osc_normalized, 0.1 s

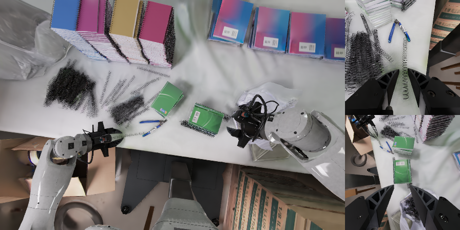R 363 -121 237, 3 38 -92, 95 -29 -9, 40. L 243 319 11, 20 -56 -81, -94 -33 0, 31. Camera 333 83 931, 4 1 -100, 14 -99 -1

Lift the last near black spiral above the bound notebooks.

[0.000, 0.000, 0.000, 0.000, 0.000, 0.000, 0.11, -0.015, -0.008, 0.001, 0.000, 0.000, 0.000, 0.66]
